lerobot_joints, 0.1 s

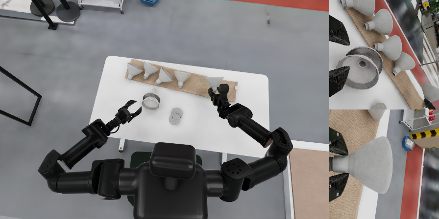R joints -54 -64 79 -101 -87 8 -34, 580 -297 99, 80 4 -60, 7 -100 2, 35. L joints 5 69 -27 -120 34 11 0, 449 193 116, 70 -53 -48, -69 -67 -27, 41. Camera 13 33 1354, 31 -1 -95, 2 -100 1
{"right_j1.pos": -53.5, "right_j2.pos": -64.1, "right_j3.pos": 79.5, "right_j4.pos": -101.4, "right_j5.pos": -86.6, "right_j6.pos": 7.8, "right_j7.pos": -34.0, "right_grip.pos": 36, "left_j1.pos": 4.6, "left_j2.pos": 68.8, "left_j3.pos": -27.3, "left_j4.pos": -120.3, "left_j5.pos": 33.9, "left_j6.pos": 10.7, "left_j7.pos": -0.3, "left_grip.pos": 43}

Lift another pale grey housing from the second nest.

{"right_j1.pos": -50.2, "right_j2.pos": -57.4, "right_j3.pos": 77.4, "right_j4.pos": -93.4, "right_j5.pos": -85.9, "right_j6.pos": 8.9, "right_j7.pos": -35.8, "right_grip.pos": 0, "left_j1.pos": 4.4, "left_j2.pos": 66.0, "left_j3.pos": -28.3, "left_j4.pos": -118.4, "left_j5.pos": 32.4, "left_j6.pos": 9.6, "left_j7.pos": 0.7, "left_grip.pos": 42}
